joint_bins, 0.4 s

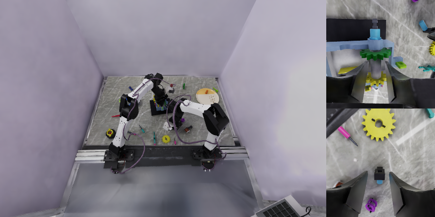R joints 40 102 66 -62 -29 -105, 184 -78 48, -40 30 -87, 60 80 0, 46. L joints -31 136 129 -73 33 45, 373 5 100, -16 -53 -83, -96 -13 26, 36. Camera -196 22 937, 53 -3 -85, -2 -100 2

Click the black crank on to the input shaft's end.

128 128 128 128 128 128 135 128 128 128 128 128 128 108
